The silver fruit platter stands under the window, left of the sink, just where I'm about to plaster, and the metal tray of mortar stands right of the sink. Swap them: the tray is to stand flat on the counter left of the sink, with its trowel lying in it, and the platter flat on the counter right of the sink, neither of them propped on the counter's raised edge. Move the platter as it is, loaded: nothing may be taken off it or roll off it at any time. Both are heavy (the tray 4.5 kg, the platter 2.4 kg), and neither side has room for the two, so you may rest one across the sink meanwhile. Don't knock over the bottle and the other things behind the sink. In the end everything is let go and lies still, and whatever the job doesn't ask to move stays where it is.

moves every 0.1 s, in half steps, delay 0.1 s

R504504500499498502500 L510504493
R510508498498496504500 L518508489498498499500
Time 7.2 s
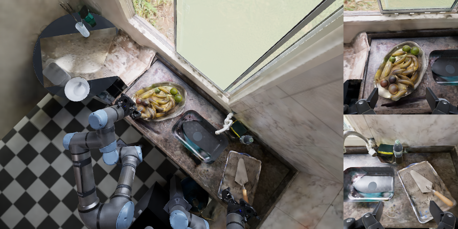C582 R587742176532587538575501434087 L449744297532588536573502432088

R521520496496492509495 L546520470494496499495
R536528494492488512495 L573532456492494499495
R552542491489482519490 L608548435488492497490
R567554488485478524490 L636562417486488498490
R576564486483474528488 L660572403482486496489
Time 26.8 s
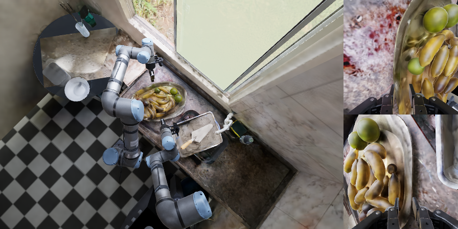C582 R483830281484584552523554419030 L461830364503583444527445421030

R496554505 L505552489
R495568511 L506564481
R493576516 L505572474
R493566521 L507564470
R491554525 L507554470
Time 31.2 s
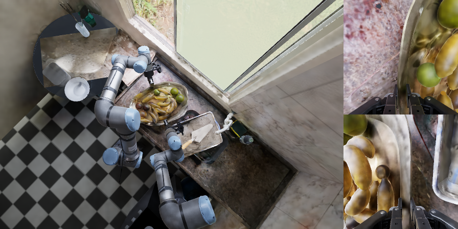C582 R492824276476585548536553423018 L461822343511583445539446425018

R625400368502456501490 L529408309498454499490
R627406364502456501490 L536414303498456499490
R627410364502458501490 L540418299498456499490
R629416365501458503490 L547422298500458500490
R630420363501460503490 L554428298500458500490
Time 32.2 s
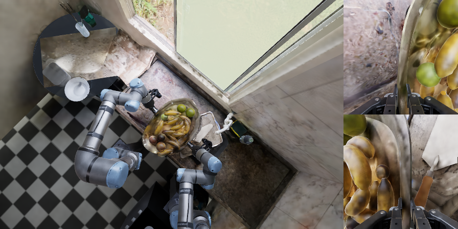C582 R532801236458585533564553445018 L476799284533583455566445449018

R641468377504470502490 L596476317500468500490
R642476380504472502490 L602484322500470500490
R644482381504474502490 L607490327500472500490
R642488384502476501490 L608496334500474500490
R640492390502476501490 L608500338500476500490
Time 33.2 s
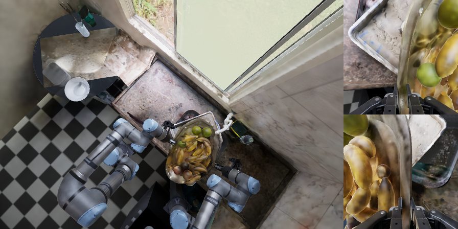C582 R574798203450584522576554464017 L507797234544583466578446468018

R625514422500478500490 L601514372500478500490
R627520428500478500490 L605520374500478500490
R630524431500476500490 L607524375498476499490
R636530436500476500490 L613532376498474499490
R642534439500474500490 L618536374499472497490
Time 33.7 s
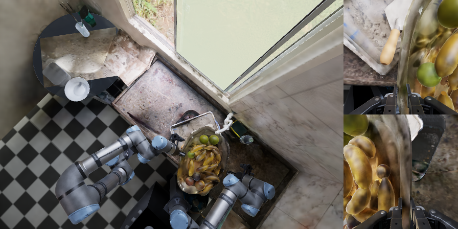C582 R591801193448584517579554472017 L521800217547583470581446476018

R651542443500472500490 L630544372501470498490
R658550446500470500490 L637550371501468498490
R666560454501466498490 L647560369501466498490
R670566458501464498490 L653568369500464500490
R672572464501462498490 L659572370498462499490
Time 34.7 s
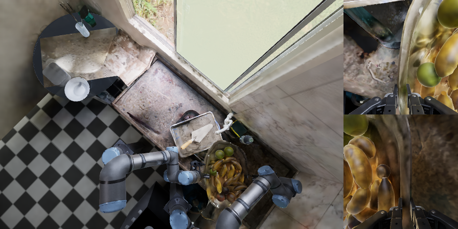C582 R641820179445584497584555502017 L568819178554583489584446506018

R657576472501464498490 L663578381501462498490
R650574473501466498490 L658576383500464500490
R632574476501470498490 L638578398500468500490
R615576479501474498490 L622578410498472499490
R586574484500480500490 L592578432498480499490
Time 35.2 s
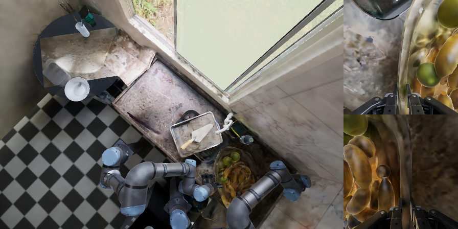C582 R663832176447584487582555517017 L592831161555583499581446521018

R565572488500484500490 L569576450498484499490
R543560493501490498490 L543564467500490500490
R528550495501494498490 L527554479500494500490
R519540497 L515544487
R513532499 L508536493
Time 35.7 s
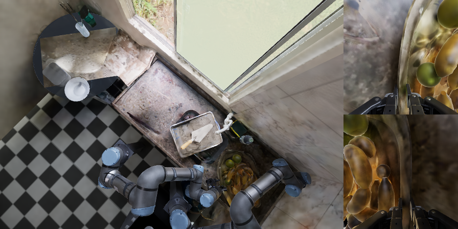C582 R671842174447583484580555522017 L600841155555583503580446526018

R509520500 L504524495
R508512501 L503514497
R506506501 L501508498
R506504501 L501504498
R504504500 L499504497
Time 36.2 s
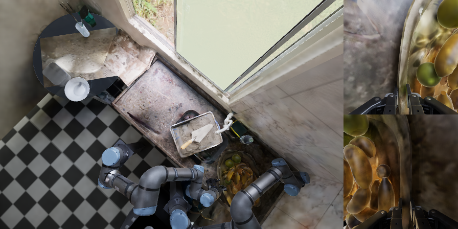C582 R671844174447584484581555522017 L601843155556583503580446527018

R504504500
R504504500
R504504500
R504500500 L498502499
R504498500 L498500499
R504496500501498498514 L498498499500500500514
R504494500501498498507 L498496499500500500506
R504494500501498498513 L498496499500500500512
R504492500501500498513 L498494499500500500512
R508484501500500500511 L494486499500500500508
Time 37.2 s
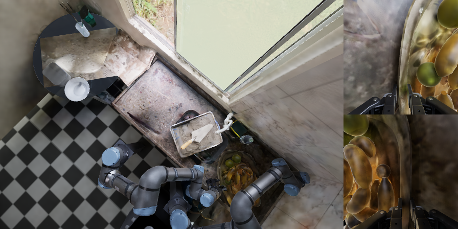C582 R671844174448584484581555523023 L601843154556583503580446527024

R510474502 L491478500500498500505
R517446510501502498500 L474450499
R523424517501504494500 L461426500500500500500
R510396535503512484500 L440406502503506499500
R497376551503518475500 L426392504504510500500
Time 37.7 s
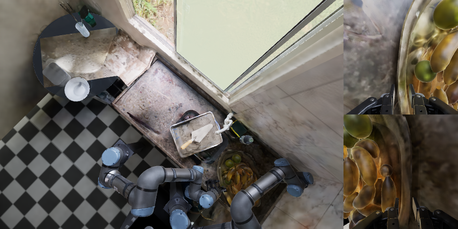C582 R674837175449585484582553522030 L597837154556583503580446527030

R473354569505528465500 L410384514509516500500
R455346581504536458500 L400378523511520500500
R430348587505546459500 L394378546513526501500
R410354589505552460500 L390378569514532502500
R386374587508560468500 L394388608516536503500
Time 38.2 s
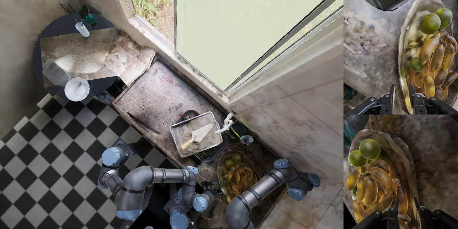C582 R670818185463592492592538510030 L585821156556583502582445517030

R369392581512564474500 L398396634519542502500
R353422572514568484500 L408414660521544503500
R344446564519568491500 L418428678523546502500
R338470552522568499500 L429442692523546502500
R335488544525566503500 L436454701523546502500
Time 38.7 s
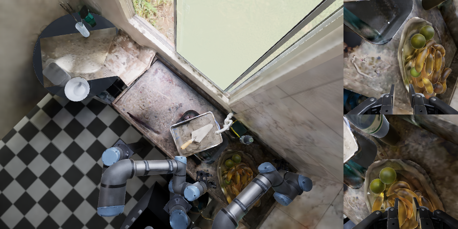C582 R648802198475596510594527477030 L570805179554584498583446490030

R333498539527564503500 L442462706522546499500
R332506536529564504500 L443466709522546499500
R333508534530562502500 L447468711523544497500
R333510534531562503500 L447470711523544497500
R336512533530562501500 L447474711522544495500
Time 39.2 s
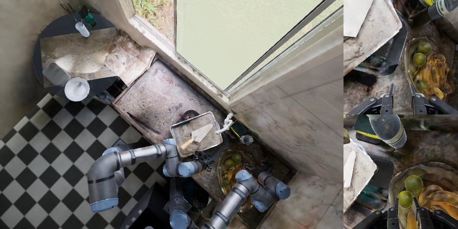C582 R626803204480593530583532454030 L562800206554584495578448466030

R336516533531562499500 L445478710522546495500
R337522536530562496500 L442492711521546492500
R339528537529560493500 L440504710521546492500
R345536538526560490500 L438524707522544490500
R349542539525560489500 L435540703520544489500
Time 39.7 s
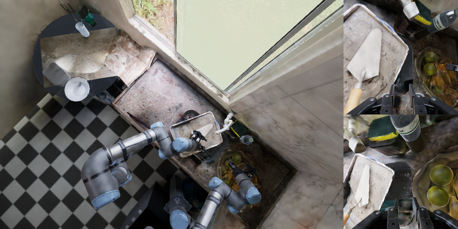C582 R602806210495588548565539435030 L554798237554583491566451443030

R357552541521558488500 L432562695519542487500
R363558541519558487500 L428580689517542486500
R375564543517554486500 L428600678516540485500
R384568544515552487500 L428614669516538485500
R401566539512546488500 L433612648513534486500
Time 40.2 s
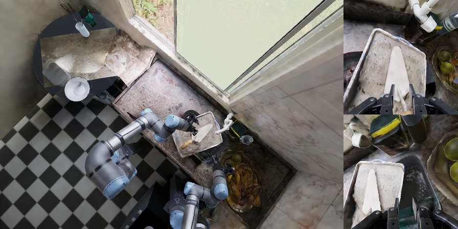C582 R579815218518582555544543421030 L544809269558581486545454423030

R416562535509540489500 L441608627510530487500
R438550527506530492500 L452588597507522490500
R454538519503522493500 L463568571505516494500
R470524513502514495500 L474544548504510495500
R481514507502508496500 L482528529
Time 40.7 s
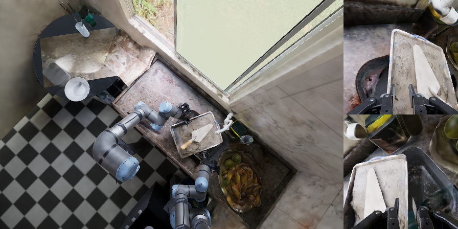C582 R569823222531579553533544416030 L537821283560578482533456416030

R490508502 L490516517
R496504500 L493508510
L495504506
L498502505
L498502504
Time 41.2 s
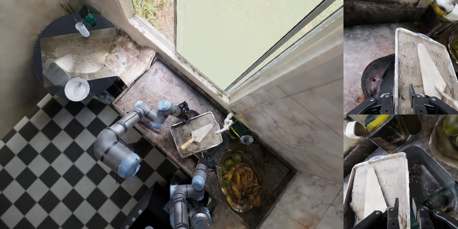C582 R567824223533578553531544416030 L535824286560578482530457415030

hold
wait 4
R501506503 L503506499
R503514503 L505514498
R507534510 L512532497
R510552516 L518550495500498500500
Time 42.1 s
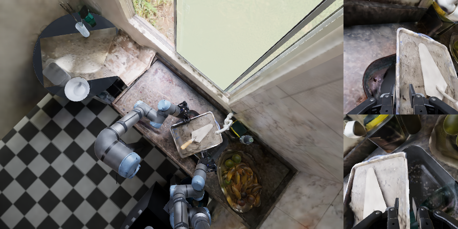C582 R567825223533578553531544416030 L535825287560578482531456416030

R516564523 L528562491
R518570528 L534568487
R518560528 L534562487
R516552527 L532552488
R514540522 L528540491
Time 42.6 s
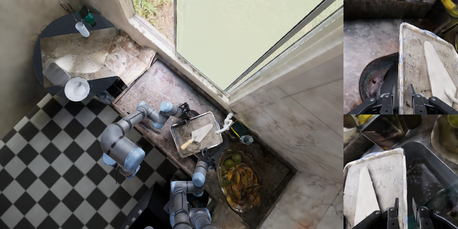C582 R569833226533578553531544416030 L539833286560578482532456416030

R512530521 L524530491
R509520515500498500492 L519520493500502500492
R506514511500498500492 L513512495500502500492
R504508506500498500483 L509508495500502500483
R502506505500498500483 L506504496500500500483
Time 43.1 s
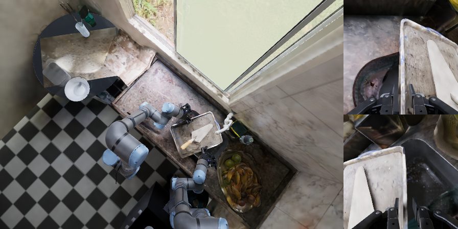C582 R571838228533578553532544416025 L542838285560578482532456416024

R501502503500500500485 L504502495500500500487
R501500503500500500489 L503500497500500500489
R501498503500500500483 L501498498500500500485
R501498503500500500487 L500498500500500500487
R500498500500500500489 L500498500500500500489
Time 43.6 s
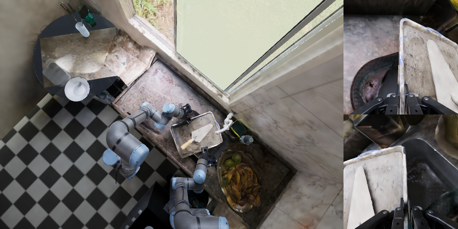C582 R571838229533578553532544416010 L543838284560578482532456416011

R500498500500500500490 L500496500500500500489
R500494500500500500491 L501492498500500500491
R500490500500500500491 L501488498500500500491
R500478500500500500491 L500476500500500500491
R501466503 L502464501
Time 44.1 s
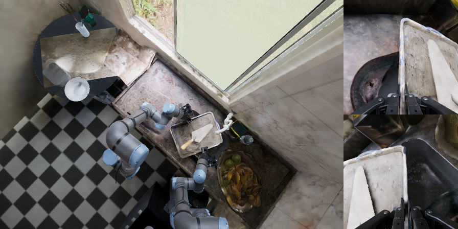C582 R571838228533579552532543415009 L542838284560578482532456416009

R501454503 L501452503
R502448505 L503444503
R500450504 L503448503
R500456504 L503454503
R500468504 L503466503
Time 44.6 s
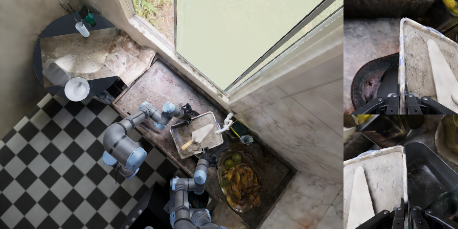C582 R571833228533579552532543415009 L542833284559578482532456416009

R500478504 L503476503
R502484505 L503482503
R502488505 L503486503
R502490505 L503488503
R500492504 L503492503
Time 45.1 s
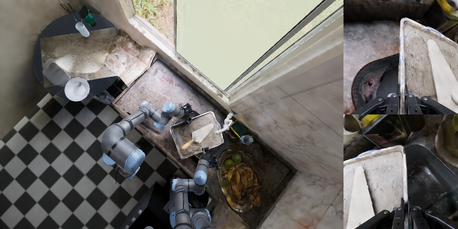C582 R571830228533579552532543415009 L542830284559578482532456416009

R500494504 L503494503
R500496504 L503496503
L501496503
L501496503
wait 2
R491498505 L494496504
R483496508 L483494508
R462494520502498501491 L461492518
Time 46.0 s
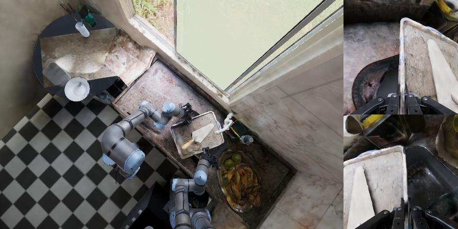C582 R571830229533578553532543416009 L542830284560578482532456416009

R442492531 L438490527500498500491
R414490549500494500491 L404488542500494500491
R392488565500492500491 L379486555500492500491
R374488584500488500491 L355486573498488499491
R363488599500486500491 L341488584499488497491
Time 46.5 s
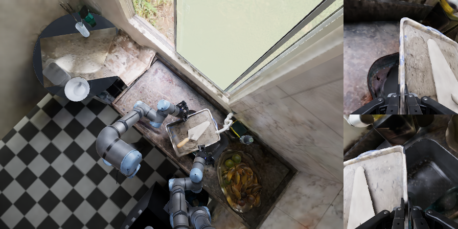C582 R560828235532578554534544417009 L530828290560578484534457417009

R360492615500484500491 L335490599499484497491
R360496626500482500491 L331492606501484498491
R366500637500482500491 L334496616500482500491
R373502647500480500491 L338498622500480500491
R377506655500480500491 L341502628500478500491
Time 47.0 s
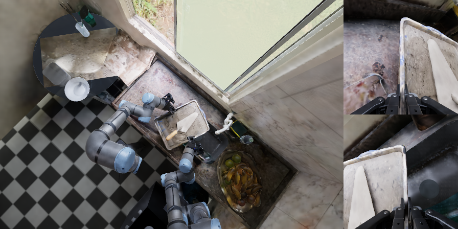C582 R540826254527578557541544420009 L505827306561578489541456420009

R381508661500478500491 L342504633500478500491
R381510666497476501491 L343504635500476500491
R382510669497476501491 L346504637501476498491
R382510669497476501491 L346504637499476497491
R382510669500476500491 L347506635499476497491
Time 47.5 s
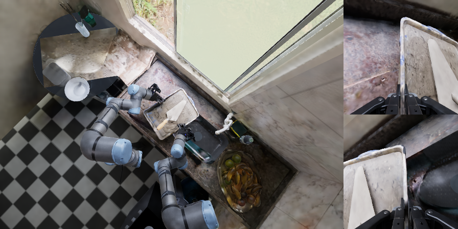C582 R523827279520578559550544425009 L482827326562578496550457425009

R390510657500478500491 L360506626499478497491
R399512645500480500491 L369506614498480499491
R415520620500482500491 L392516594498484499491
R430530598500486500491 L412526579500486500491
R448544571500490500491 L435540556500490500491
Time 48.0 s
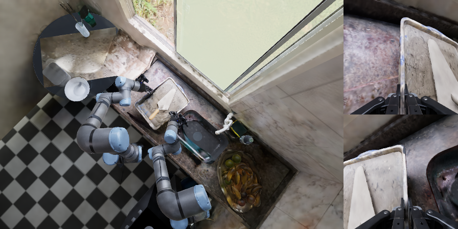C582 R508828301514578561557544431009 L463828344562578503558456431009

R463556549498492499491 L454552539500494500491
R475554531 L471552524
R484550517 L483548514
R490544508 L490540508
R492538503 L494536504
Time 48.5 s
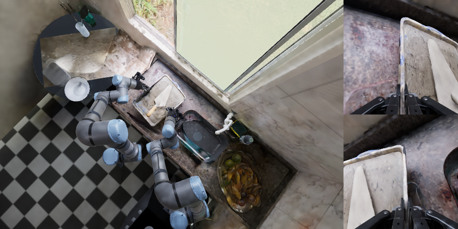C582 R504834307513578561559543432009 L458834348562578504559457432009

R493530501 L496526500
R496522500 L496518500
R496514500 L496512498
R496510500 L498508499
R496508498 L498506499
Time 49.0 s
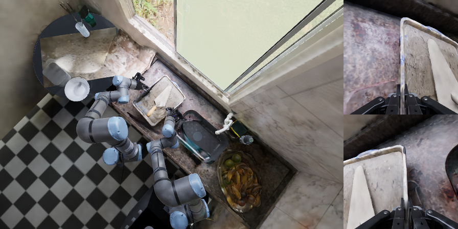C582 R504838307513578561560543432009 L457837349562578504559457432009

R496506498 L498504499
R496506498 L498504499
R496506500 L498504499
R496508500 L498506499
R496510500 L498506499
R496510498499500502521 L498506499498498499521
R496510498499500502521 L498506499498498499521
R496508498499500502521 L498506499498498499521
R496508498500500500521 L498504499498500499521
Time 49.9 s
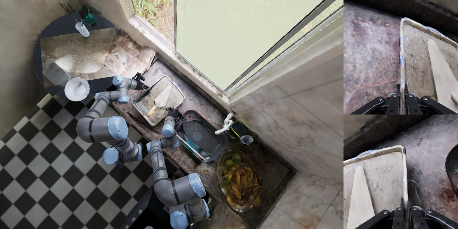C582 R504838307512578561559544432014 L457838349562578505559456432018

R497502492500500500515 L492498499500500500512
R498496486 L486490496
R497472472 L473464497
R495444463 L462440496
R494408455 L456406496
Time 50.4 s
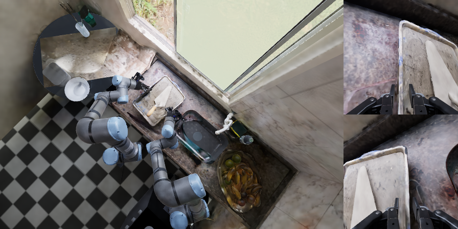C582 R503836306512578562559544433030 L456836349563578505559456432030

R493380453 L453376497
R495372458 L458368496
R496372465 L465368495
R497396472 L473394497
R498420479 L480418495
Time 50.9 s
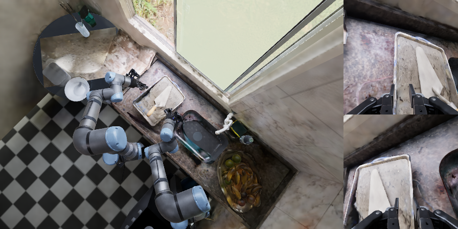C582 R502817300512578562559544433030 L450817348563578505559456432030

R500450485 L486448498
R500470491 L490470498
R501486494 L492486499
R502494496 L494496499
L494500499
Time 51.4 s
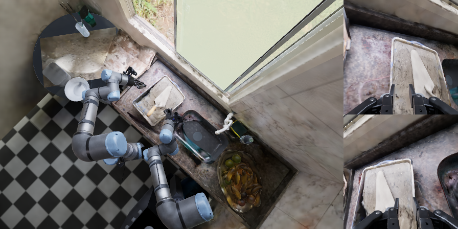C582 R501811299512578562559544433030 L449810348563578505559456432030

L496502500
L496502498
hold
hold
hold
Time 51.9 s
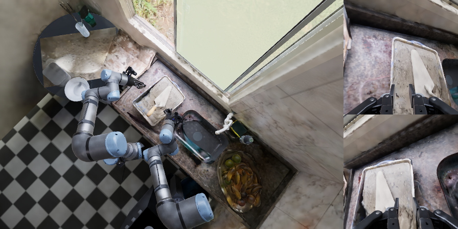C582 R502811299512578561559544433030 L448810348562578505559456432030

hold
hold
hold
hold
hold
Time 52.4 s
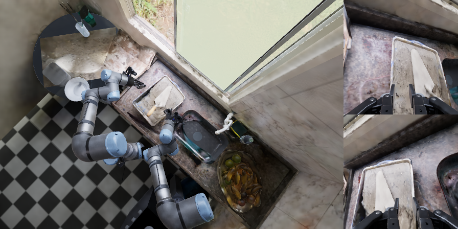C582 R502811299512578561559544432030 L448810348562578505559456432030

hold
hold
hold
hold
hold
